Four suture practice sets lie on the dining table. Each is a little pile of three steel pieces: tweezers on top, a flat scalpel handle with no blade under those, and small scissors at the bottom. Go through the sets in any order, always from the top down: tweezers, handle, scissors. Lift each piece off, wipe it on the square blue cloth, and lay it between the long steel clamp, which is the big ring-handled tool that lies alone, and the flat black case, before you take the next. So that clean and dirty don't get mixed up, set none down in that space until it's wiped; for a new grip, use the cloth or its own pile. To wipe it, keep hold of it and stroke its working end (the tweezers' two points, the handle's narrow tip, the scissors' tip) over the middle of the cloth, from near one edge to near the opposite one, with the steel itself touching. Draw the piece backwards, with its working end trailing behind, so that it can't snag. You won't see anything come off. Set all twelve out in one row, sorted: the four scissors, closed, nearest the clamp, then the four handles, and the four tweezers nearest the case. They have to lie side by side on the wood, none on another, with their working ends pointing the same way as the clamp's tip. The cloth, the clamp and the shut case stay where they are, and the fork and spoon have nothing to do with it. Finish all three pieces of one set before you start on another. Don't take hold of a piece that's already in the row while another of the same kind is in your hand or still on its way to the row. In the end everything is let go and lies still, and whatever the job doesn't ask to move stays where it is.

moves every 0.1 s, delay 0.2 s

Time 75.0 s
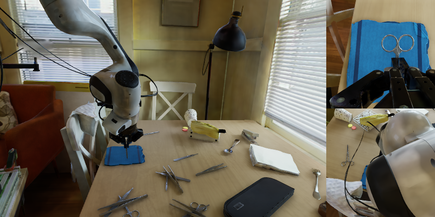C516 R463595444489586549597499523004e401447393

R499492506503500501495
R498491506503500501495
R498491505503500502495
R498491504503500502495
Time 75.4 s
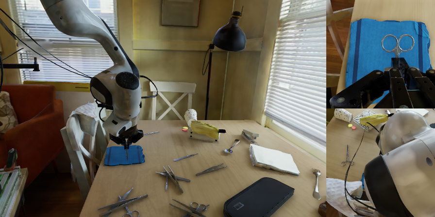C516 R464596444489586549597499524004e402448394

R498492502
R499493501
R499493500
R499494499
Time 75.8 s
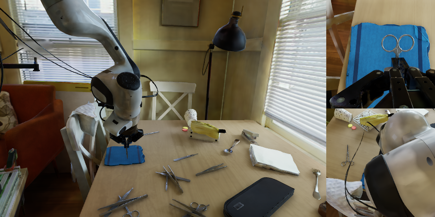C516 R463595445487585551597500524004e402448394

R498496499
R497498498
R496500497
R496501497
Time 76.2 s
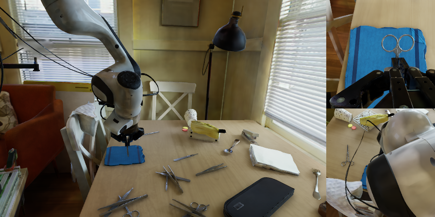C516 R464594446488584552597500523004e402447393

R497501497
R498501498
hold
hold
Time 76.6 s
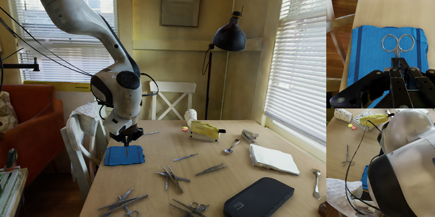C516 R463594445487584552597500523004e402447393

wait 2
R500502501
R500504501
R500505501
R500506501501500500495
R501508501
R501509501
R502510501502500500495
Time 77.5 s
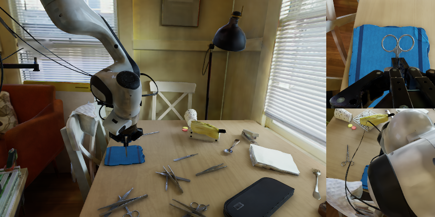C516 R463594445487585552597501524004e402447393

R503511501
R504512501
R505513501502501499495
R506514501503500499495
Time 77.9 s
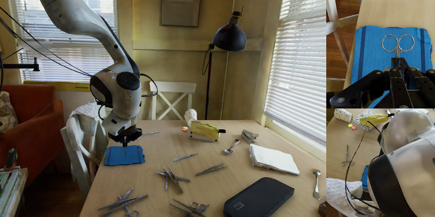C516 R462594445486584552597502524004e402447393

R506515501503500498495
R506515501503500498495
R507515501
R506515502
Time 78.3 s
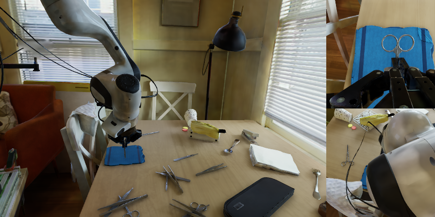C516 R461595445486583554597502523004e402447393

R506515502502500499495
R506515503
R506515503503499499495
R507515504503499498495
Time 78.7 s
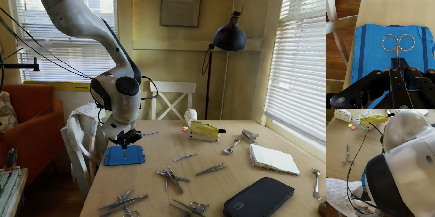C516 R461596444485583554597502523004e403448394

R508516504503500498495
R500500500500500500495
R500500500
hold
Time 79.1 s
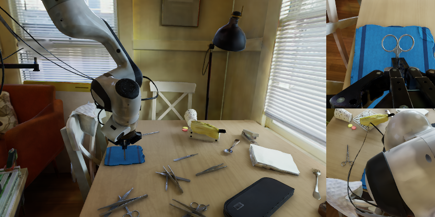C516 R461596444485581556597502523004e403448394

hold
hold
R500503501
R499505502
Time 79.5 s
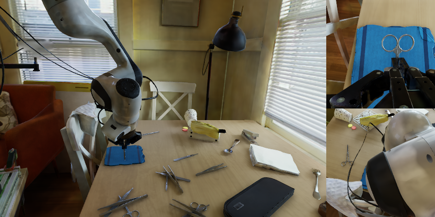C516 R461596445484582556597502524004e403448394

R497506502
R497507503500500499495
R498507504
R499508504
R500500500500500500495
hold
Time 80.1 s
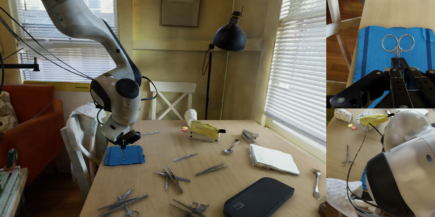C516 R460597445484581556597503525004e403448394

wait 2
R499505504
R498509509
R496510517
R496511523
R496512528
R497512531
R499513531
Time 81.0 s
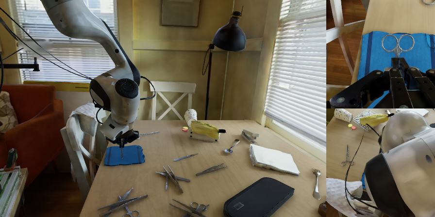C516 R457596449482581556597504526004e403448395

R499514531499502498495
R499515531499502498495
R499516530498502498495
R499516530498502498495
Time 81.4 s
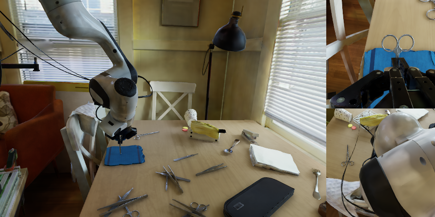C516 R454596457481580557596504526004e401449397

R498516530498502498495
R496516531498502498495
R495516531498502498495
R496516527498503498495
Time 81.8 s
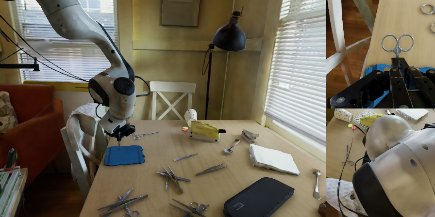C516 R451596465480580557596504527004e400451399

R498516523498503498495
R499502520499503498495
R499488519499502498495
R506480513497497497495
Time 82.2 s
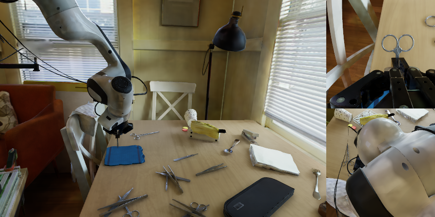C516 R448596472481580557596504526004e398452401

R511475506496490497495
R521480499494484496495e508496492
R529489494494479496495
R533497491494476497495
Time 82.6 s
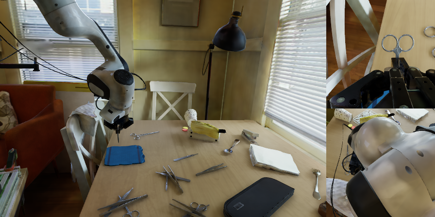C516 R448591475479582554595503532004e397450400

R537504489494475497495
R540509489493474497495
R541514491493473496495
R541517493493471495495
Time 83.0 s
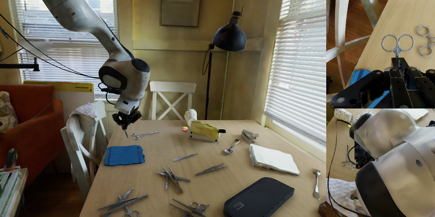C516 R457586471472586543585501552004e401450398

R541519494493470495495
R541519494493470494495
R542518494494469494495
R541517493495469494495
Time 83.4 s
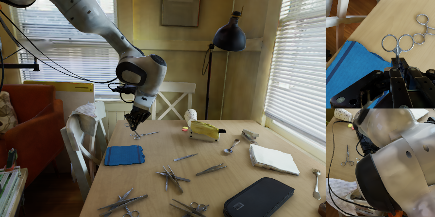C516 R468585467468590530570501572004e405454401

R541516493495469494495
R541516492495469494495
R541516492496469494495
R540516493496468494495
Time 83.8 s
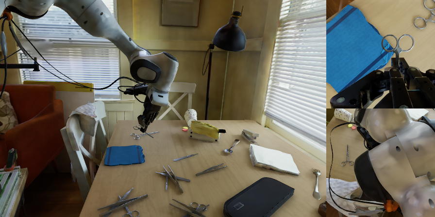C516 R480586464470594517548500588004e410460405

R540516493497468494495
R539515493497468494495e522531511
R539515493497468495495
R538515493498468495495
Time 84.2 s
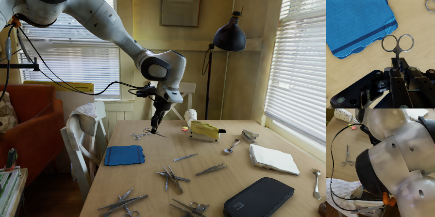C516 R492586460475597506522499598004e414465407

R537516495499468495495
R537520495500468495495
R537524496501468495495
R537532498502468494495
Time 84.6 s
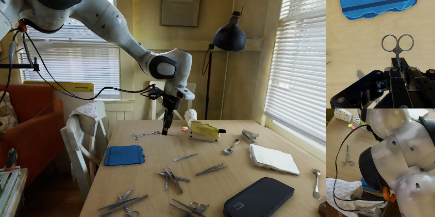C516 R504586456483598499494500600004e418469408

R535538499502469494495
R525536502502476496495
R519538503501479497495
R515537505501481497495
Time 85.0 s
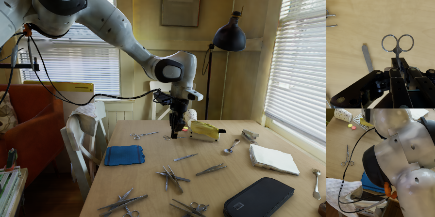C516 R514589452490599497468500595004e422472408

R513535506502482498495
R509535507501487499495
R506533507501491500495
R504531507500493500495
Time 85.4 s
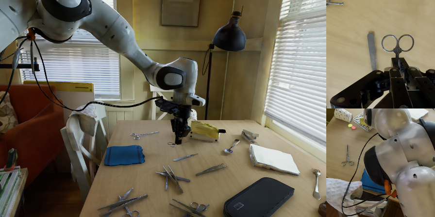C516 R518595452494600497455500589004e425476408

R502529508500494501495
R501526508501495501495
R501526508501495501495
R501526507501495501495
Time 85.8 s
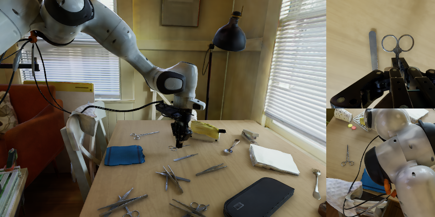C516 R519599451495600496453501588004e426478409

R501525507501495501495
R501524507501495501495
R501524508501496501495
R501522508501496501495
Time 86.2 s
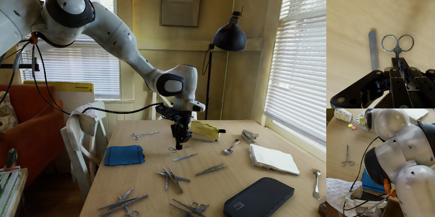C516 R519601451495600496452501588004e426479409

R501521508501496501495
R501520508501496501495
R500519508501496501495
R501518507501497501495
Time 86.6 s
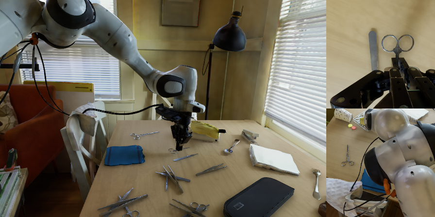C516 R519602451495600496452501588004e427480410

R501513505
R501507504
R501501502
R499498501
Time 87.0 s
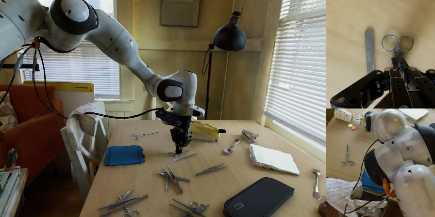C516 R519606453495600496449501586004e428483410

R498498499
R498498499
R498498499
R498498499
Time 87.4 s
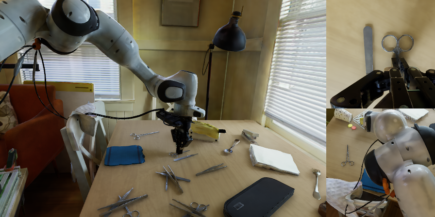C516 R520607453495600497449500586004e428484411

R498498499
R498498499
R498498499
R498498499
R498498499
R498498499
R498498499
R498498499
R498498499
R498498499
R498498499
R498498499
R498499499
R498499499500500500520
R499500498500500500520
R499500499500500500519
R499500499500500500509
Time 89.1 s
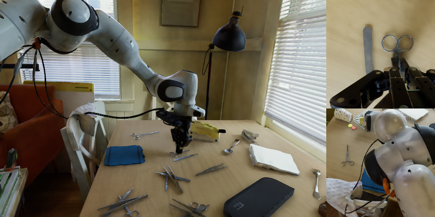C516 R520606453494600497449500586010e428484410

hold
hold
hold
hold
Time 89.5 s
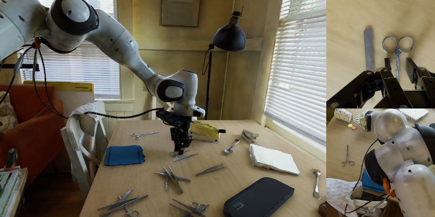C516 R519606453494600497449500586024e428483410

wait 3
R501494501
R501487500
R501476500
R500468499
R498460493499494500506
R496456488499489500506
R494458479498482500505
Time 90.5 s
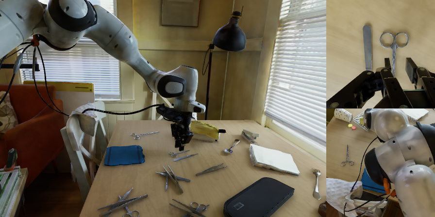C516 R520600454495600498449499586025e427480409

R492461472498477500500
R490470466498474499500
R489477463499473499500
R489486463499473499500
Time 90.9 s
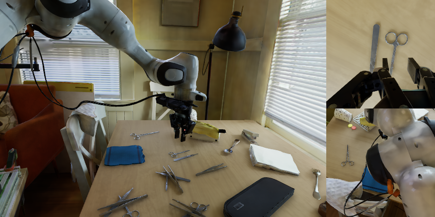C516 R519589451495600498436498576031e424472406

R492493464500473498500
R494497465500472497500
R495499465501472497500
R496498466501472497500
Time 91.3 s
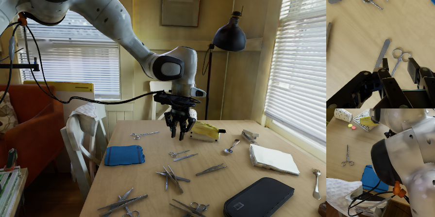C516 R516584441495600497418498557031e421464401

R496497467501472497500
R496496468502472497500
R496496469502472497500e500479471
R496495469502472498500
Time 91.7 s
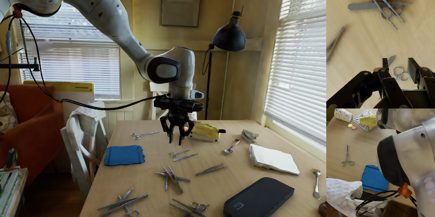C516 R514585431496600496406498533031e420459396

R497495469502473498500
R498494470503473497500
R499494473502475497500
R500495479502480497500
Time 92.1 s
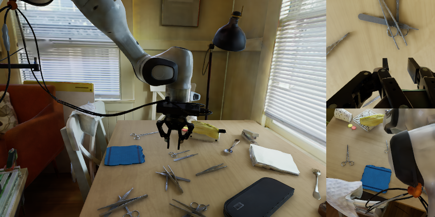C516 R511585421497600497400497506031e420454390

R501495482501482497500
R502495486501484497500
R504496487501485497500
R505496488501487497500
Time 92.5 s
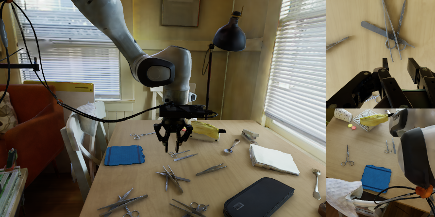C516 R509585415497600499401497486031e419451385

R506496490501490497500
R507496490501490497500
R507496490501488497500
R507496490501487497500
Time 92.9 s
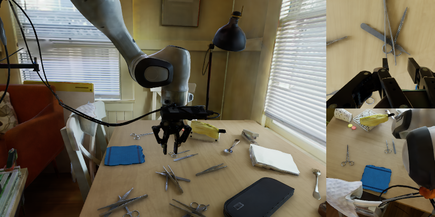C516 R508585412497600499403497475031e419449383

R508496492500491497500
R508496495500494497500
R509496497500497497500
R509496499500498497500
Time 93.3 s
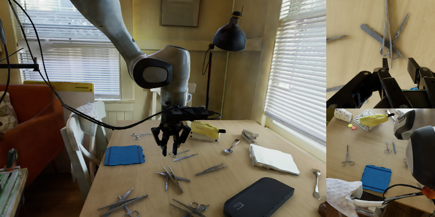C516 R507585409497600500406497466031e419449381

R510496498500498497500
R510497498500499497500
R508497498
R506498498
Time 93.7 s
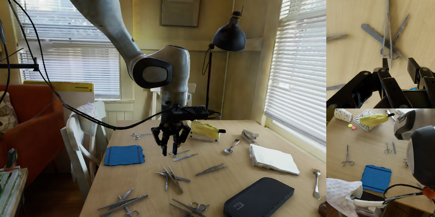C516 R508585409498600500407498464031e419448381

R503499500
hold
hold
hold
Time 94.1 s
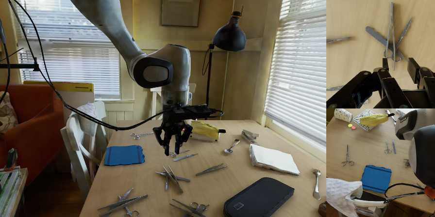C516 R510584409499600500407499464031e419448380

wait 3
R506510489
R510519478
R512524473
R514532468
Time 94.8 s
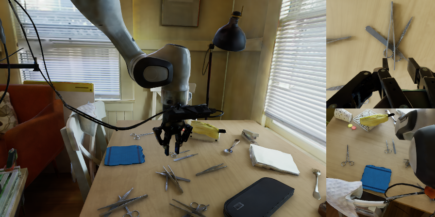C516 R510584408499600500407500464031e419448380

R514536468
R513534473
R510536484
R507534495
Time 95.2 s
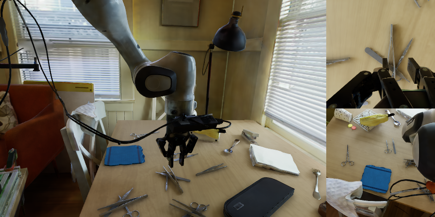C516 R513590398500600499407499464031e424451379

R506532503
R506527506
R506524505
R507521504
